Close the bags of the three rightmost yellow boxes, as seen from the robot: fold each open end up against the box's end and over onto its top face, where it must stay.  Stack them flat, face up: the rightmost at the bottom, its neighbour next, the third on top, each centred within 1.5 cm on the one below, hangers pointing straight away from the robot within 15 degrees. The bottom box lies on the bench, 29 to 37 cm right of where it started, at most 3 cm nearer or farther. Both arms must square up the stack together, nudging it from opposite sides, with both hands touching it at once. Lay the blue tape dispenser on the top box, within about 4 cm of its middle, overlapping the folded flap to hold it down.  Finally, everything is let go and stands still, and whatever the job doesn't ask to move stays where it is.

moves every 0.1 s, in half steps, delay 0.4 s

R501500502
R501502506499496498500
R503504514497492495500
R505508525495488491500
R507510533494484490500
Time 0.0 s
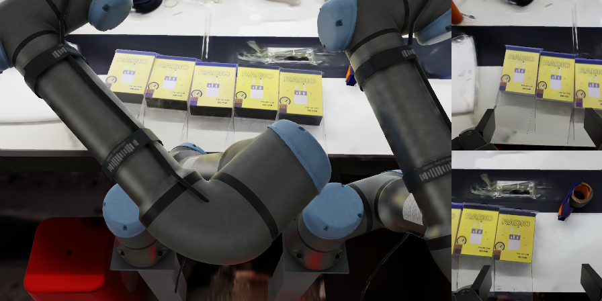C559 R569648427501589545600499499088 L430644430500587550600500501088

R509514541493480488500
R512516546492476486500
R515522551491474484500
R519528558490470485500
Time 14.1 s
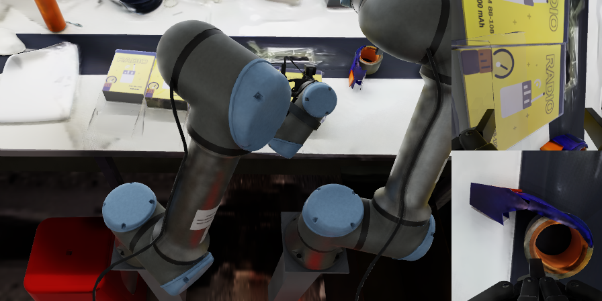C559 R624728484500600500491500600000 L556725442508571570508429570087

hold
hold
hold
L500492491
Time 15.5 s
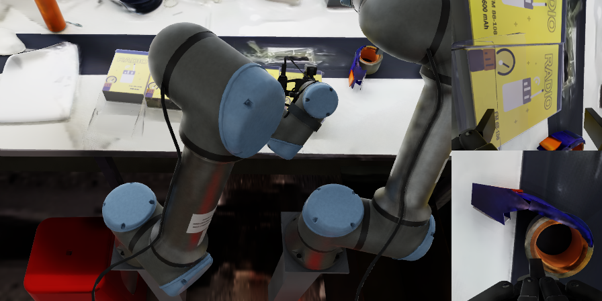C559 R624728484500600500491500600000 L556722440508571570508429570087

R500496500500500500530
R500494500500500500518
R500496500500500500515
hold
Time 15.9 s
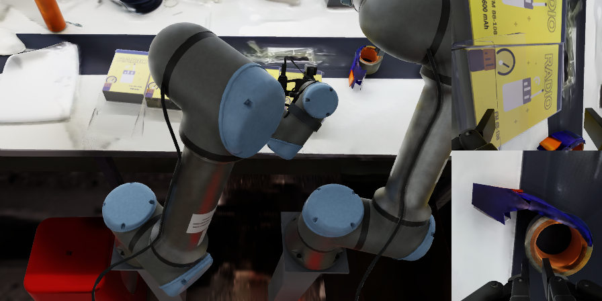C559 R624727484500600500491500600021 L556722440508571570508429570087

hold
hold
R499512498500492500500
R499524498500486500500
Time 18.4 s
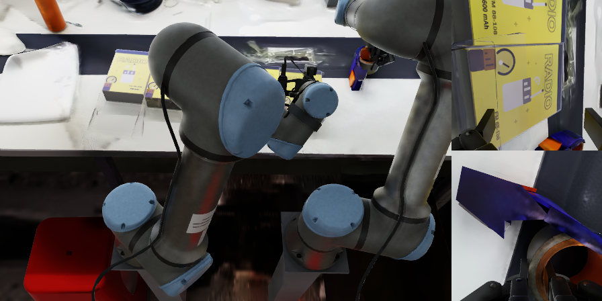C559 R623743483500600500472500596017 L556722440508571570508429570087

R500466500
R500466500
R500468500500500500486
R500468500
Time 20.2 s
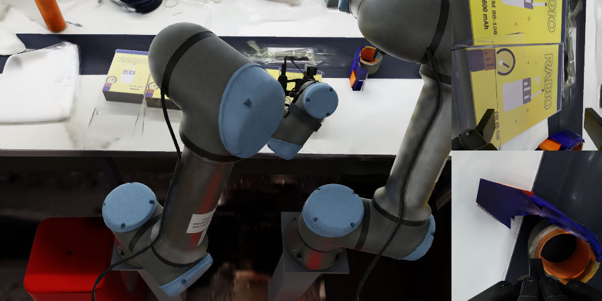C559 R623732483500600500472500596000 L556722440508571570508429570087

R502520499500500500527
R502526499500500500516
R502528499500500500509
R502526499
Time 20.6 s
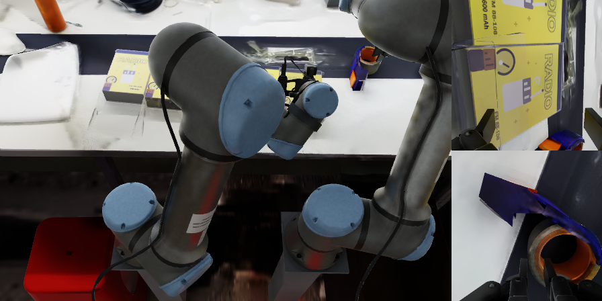C559 R624733483500600500466500594024 L556722440508571570508429570087

R501524497
R501522497
R501520497
R502518499
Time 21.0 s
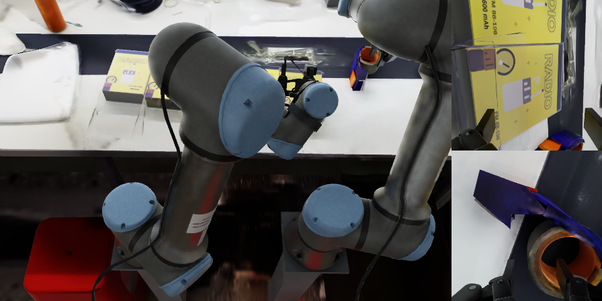C559 R624736483500600500466500594045 L556722440508571570508429570087

R500518500
R500514500
R501512497
R501512497
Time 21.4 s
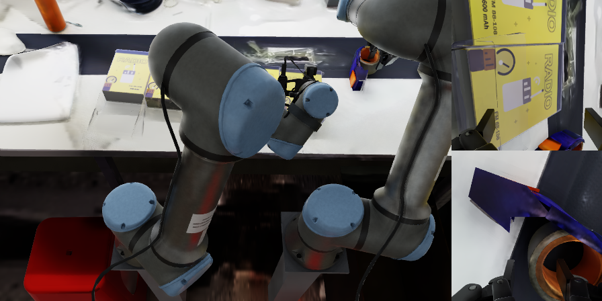C559 R624740483500600500466500594045 L556722440508571570508429570087

R501514497
R500514500
R500512500
R502510499
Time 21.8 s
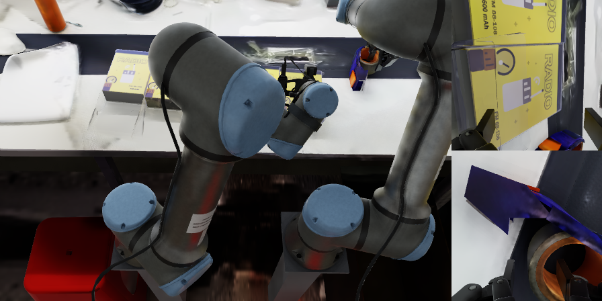C559 R624742483500600500466500594045 L556722440508571570508429570087

R501510497
R501510497
R501510497
R500508500
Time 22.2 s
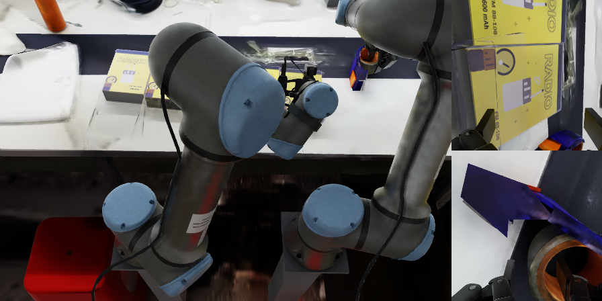C559 R624743483500600500466500594045 L556722440508571570508429570087

R500508500
R502510499
R502510499
R502510499
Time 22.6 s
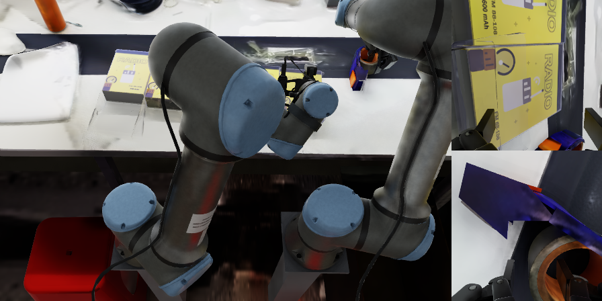C559 R624744483500600500466500594045 L556722440508571570508429570087

R501508497
R501508497500500500491
R501508497500500500491
R500506500500500500460
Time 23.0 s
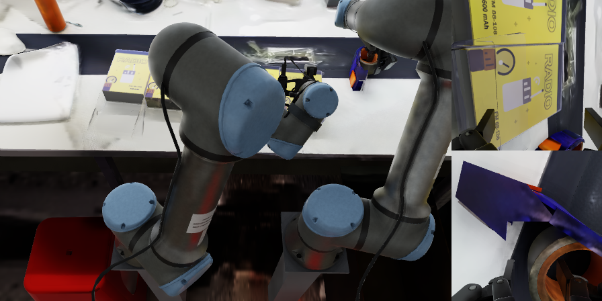C559 R624745483500600500466500594045 L556722440508571570508429570087

R500504500497500499464
R500504500497500499465
R502504499500500500480
R500504500500500500483
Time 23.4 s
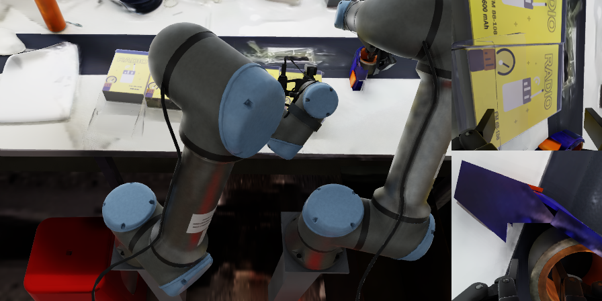C559 R624746483500600501466499594036 L556722440508571570508429570087

R499502498500500500483
R501502497498500501483
hold
hold
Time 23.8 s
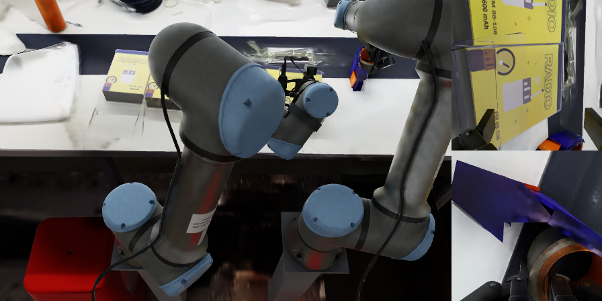C559 R624746483500600500466500594018 L556722440508571570508429570087

hold
hold
hold
hold
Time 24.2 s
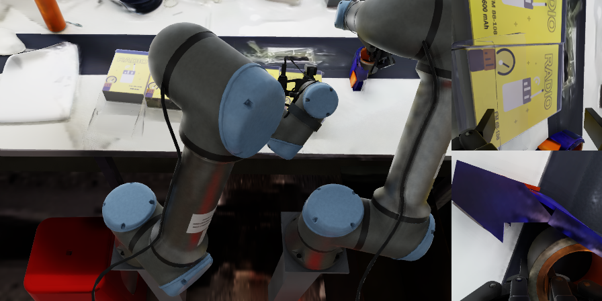C559 R624746483500600500466500594018 L556722440508571570508429570087

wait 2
R499498498
R499494498
R499488498
R500480500
R502482503
R502488503
R502494503
R501494502
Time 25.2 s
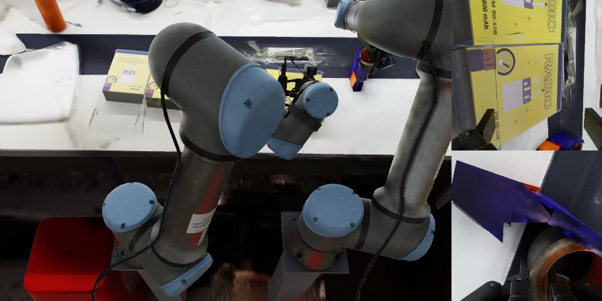C559 R624746482499600499466500594018 L556722440508571570508429570087

R501494502
R501494502
R501496502
hold
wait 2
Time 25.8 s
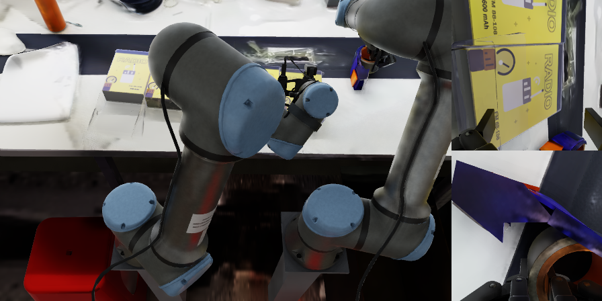C559 R624744482499600500466500594018 L556722440508571570508429570087

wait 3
L492506493
L464522472
L425542443
L390552417
L370548398
L363538389500498500500
L372524393
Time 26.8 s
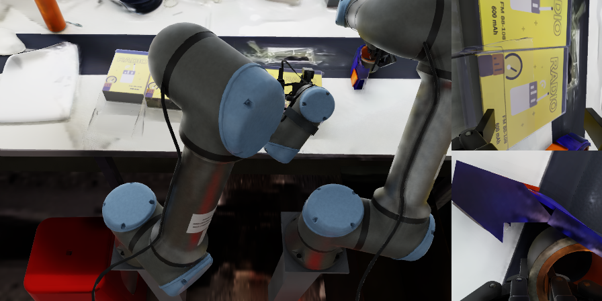C559 R624744483500600500466500594018 L552725436508571570508429570087

L395512410
L432504439
L469498474
L493496495
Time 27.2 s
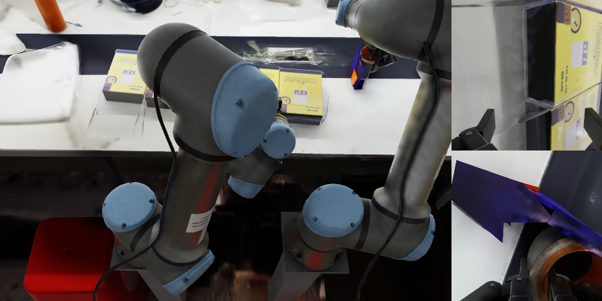C559 R624744483500600500466500594017 L529734418508571570508430571087

L501496502
hold
hold
hold
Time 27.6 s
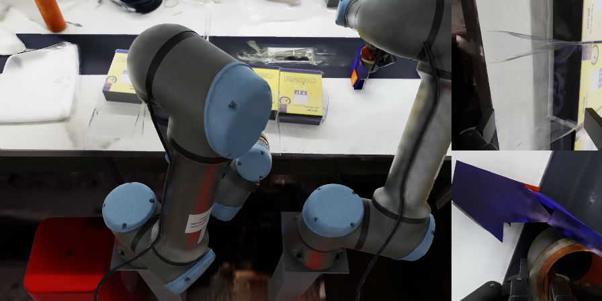C559 R624744483500600500466500594017 L518736408507571570508430571087

hold
R512498500499516498490 L498508501
R523494501499532498490 L498520501
R530496500500546500490 L497530502
R529502498500546500490 L498534501
R530506500498546501490 L497532504
R531504503498544501490 L498532505
R530506501498544501490 L500524512
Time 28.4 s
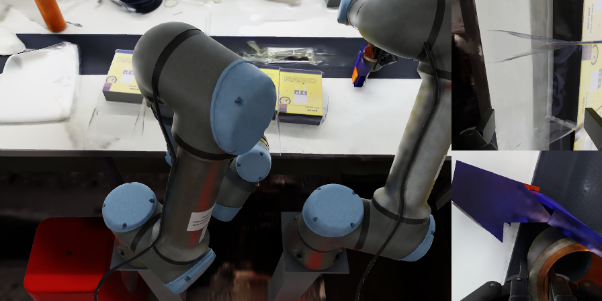C559 R627743483500600500478500598017 L518737408508570571508429570087

R529506502500544500490 L501516513
R530506504500544500490 L503508521
R531506506498546501490 L503506526
R528506505498542501490 L503502530
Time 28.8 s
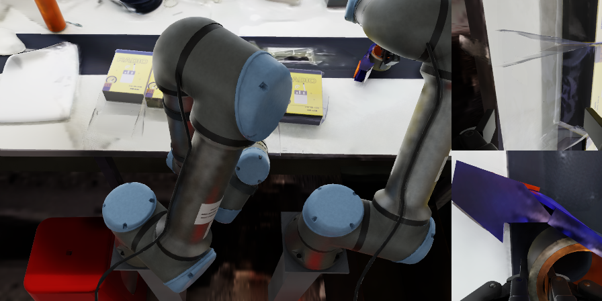C559 R632742483500600500507500600017 L518742409508571570508429570087

R524506505497538499490 L502498529
R520506503500528500490 L503494526
R521506504498528501490 L503482521
R523506504498530501490 L502476520
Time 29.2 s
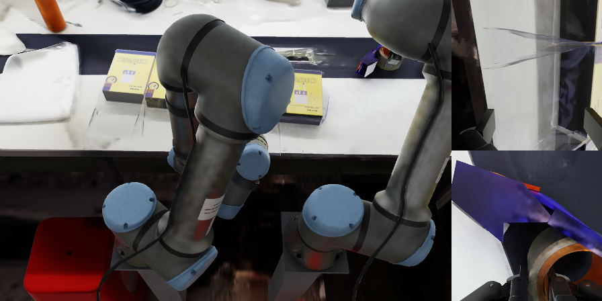C559 R638742485500600500534500594017 L518743413508571570508429570087

R520504507497530499490 L503474517
R521506504499530498490 L503474517
R522506506500530500490 L502472515
R524506505500530500490 L502472515
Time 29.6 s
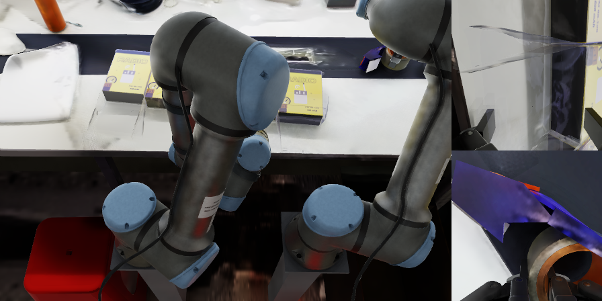C559 R642743486500600500552500585017 L518741418507571570508430571087

R523504508498530501490 L503474517
R522506506498530501490 L503476519
R523506508498530501490 L502476520
R523508508500530500490 L503478521
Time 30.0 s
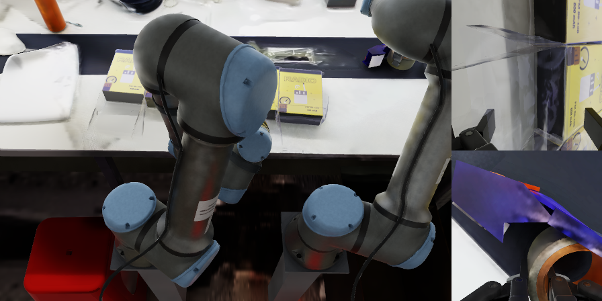C559 R646742487500600500568499574017 L519736421507571570508430571087

R524506510500532500490 L502478524
R524506507498530501490 L504478523
R524506507498530501490 L502480524
R525506509498530501490 L503484526
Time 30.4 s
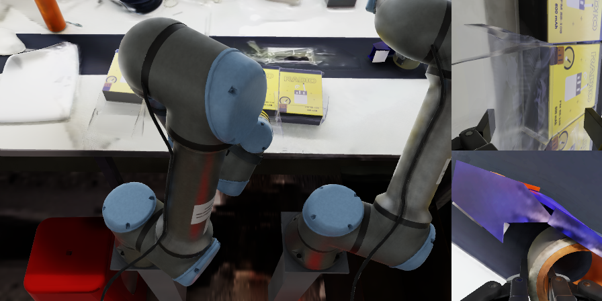C559 R650742489500600500580500560017 L519732424507571570508430571087

R523506508500530500490 L504486528
R525506509498530501490 L505488529
R525508509498530501490 L505488529
R526506511498530501490 L503490530
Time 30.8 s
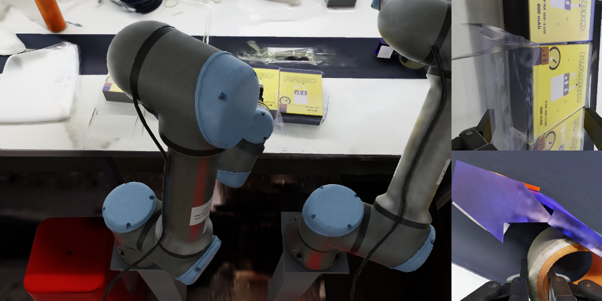C559 R655742491500600500590500543017 L520728428507571570508430571087

R525508509500530500490 L503492530
R528508510500530500490 L503494530
R528510510498530501490 L503496530
R528510510498528501490 L502502529
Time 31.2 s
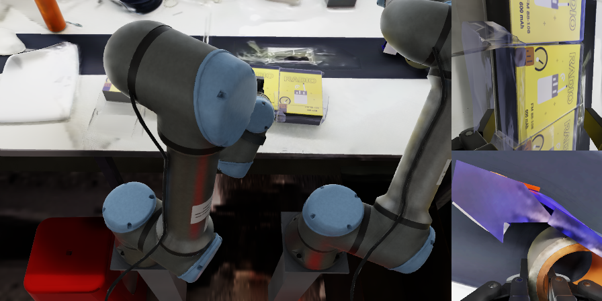C559 R659742493500600500597500525017 L520726433507571570508430571087

R527512508498530501490 L503506530
R528514510500530500490 L503506530
R517514506498520501490 L503508530
R507514501498508501490 L503512530
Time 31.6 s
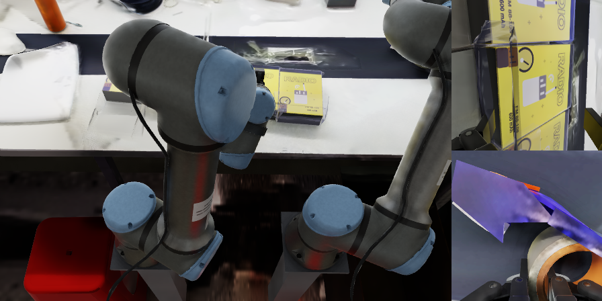C559 R665743495500600500600500507017 L521724439508570571508429570087

R498514497 L504516528
R499514498 L504516528
R499514498 L502518529
R499514498 L502518529
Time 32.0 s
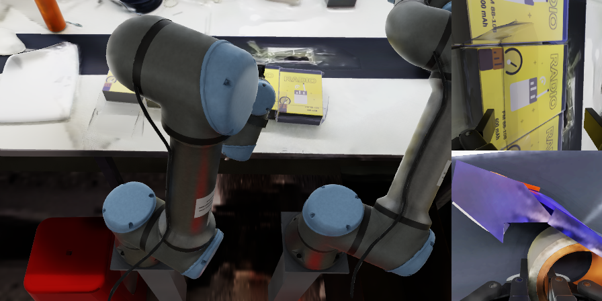C559 R669744497500600500600500491017 L522724444508571570508429570087

R499510498500500500514 L503516530
R498510497 L505514529
R498510497 L502512529
R499504498498500501511 L499504507
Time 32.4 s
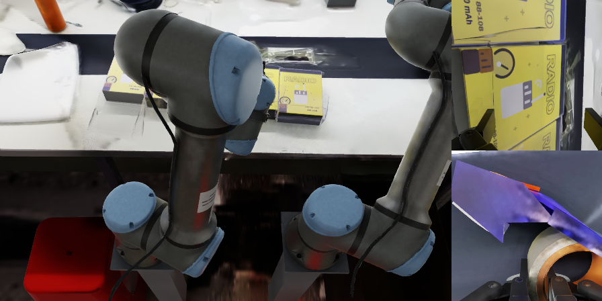C559 R669745497500600500600500491017 L522726450508571570508429570087

L498496488
R499502498498500501514 L498490471
R499504498500500500511 L498484471
R499490498500500500510 L497484474
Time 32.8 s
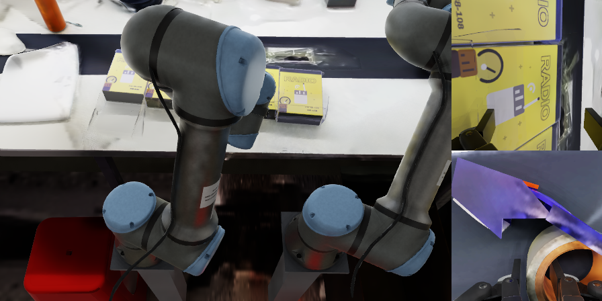C559 R669746496500600500600500491032 L523728455508571570508429570087

R499478498 L497486479
R500464500 L497488481
R501474502 L498494488
R501476502500500500520 L499498494
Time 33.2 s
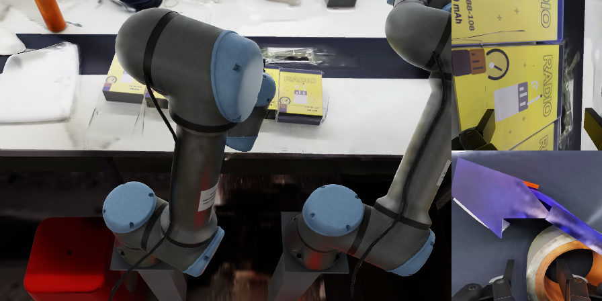C559 R669746496500600500600500491045 L522726451507571570508430570087

R500476500500500500520
R500470500500500500520
R500472500500500500507
R501474502
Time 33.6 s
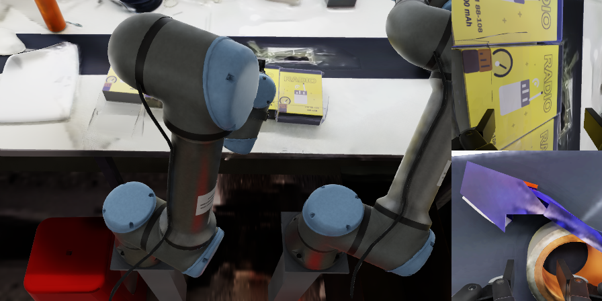C559 R669742496500600500600500491045 L522724448507571570508429570087

R501480502
R501482502502500499523
R500482500502500499523
R500480500502500499522
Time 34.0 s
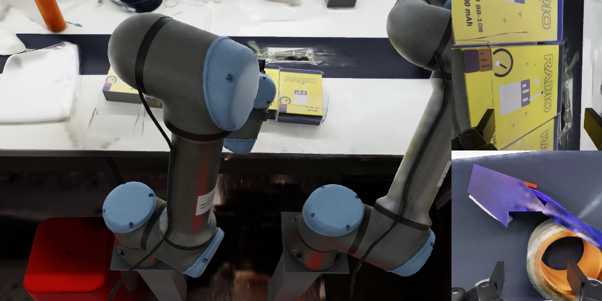C559 R669738496499600499600501491065 L522724448507571570508429570087

R500484500500500500510
R500486500
R500486500
R500488500
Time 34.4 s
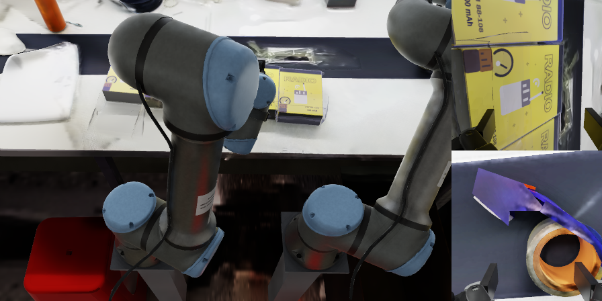C559 R669735496500600500600500491082 L522724448507571570508430571087

R501486502
R501488502
R500488500
R500490500
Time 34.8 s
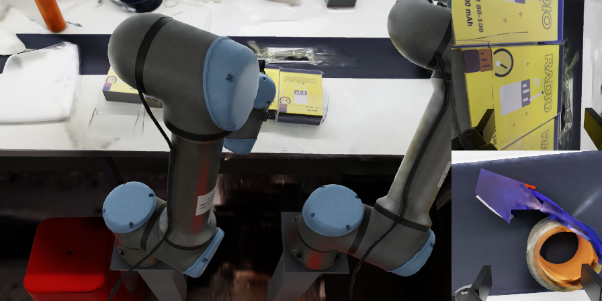C559 R669733496500600500600500491088 L522724448507571570508430571087

R500490500
R500490500
R500490500
R500490500
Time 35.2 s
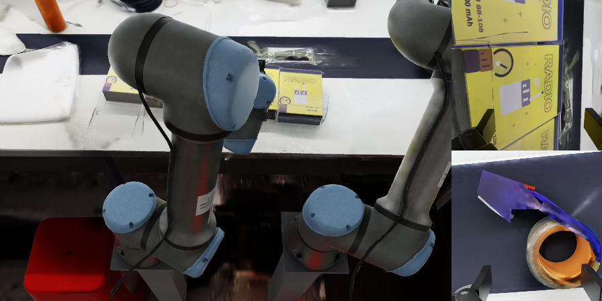C559 R669732496500600500600500491088 L522724448507571570508430570087

R501490502
R501490502
R501490502
R500490500
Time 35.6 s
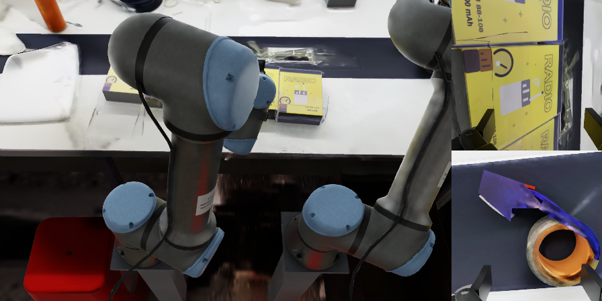C559 R669731496500600500600500491088 L522724448507571570508430570087

R500490500
R500490500
R500494500
R500494500
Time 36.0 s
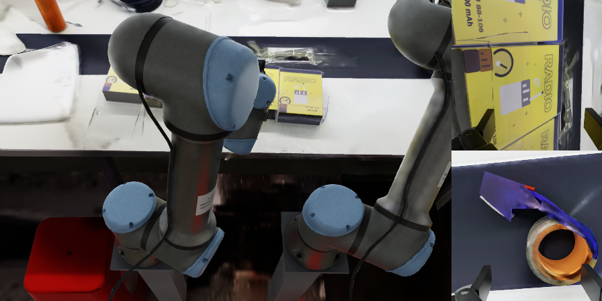C559 R669730496500600500600500491088 L522724448507571570508430570087

hold
hold
hold
hold
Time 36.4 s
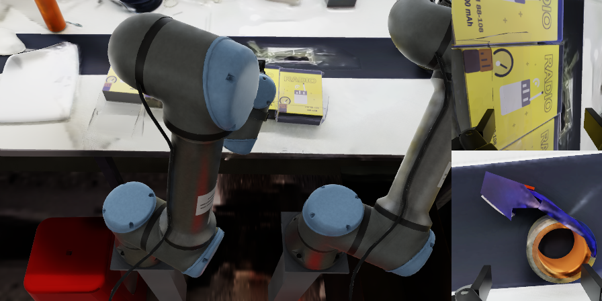C559 R669729496500600500600500491088 L522724448507571570508430570087

R475502509
R410506532497500502500
R312512556492500507500
R217516568489500509500
R295512543492500507500
R261514527489502504500
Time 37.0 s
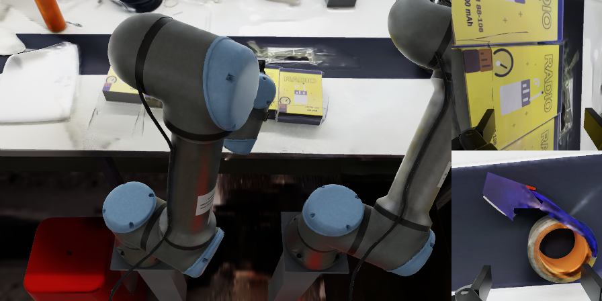C559 R666729497500600500600500491088 L522724448507571570508430570087

R208518506484502504500
R238518501486502503500
R247514473488500502500
R230516446484502500500
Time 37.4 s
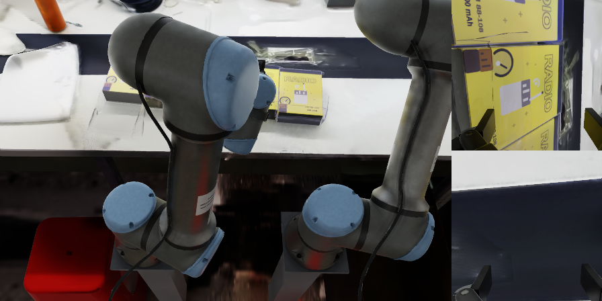C559 R627731507496600495600504491088 L522724448507571570508430570087

R261512449486500499500
R298512433486502496500
R314512420488500495500
R285514402485500494500
